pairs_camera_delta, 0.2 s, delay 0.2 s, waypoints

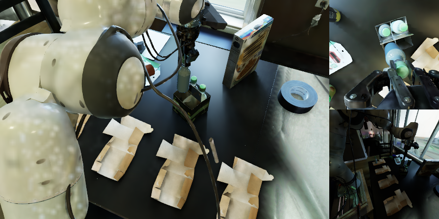R 74 -171 931, 1 59 80, 36 75 -56, 26. Camera 955, 0 -58 -81

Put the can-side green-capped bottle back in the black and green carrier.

position x=+3 y=+28 z=+42 rotation rx=+0.6 ry=+0.0 rz=+0.8 grip=-26
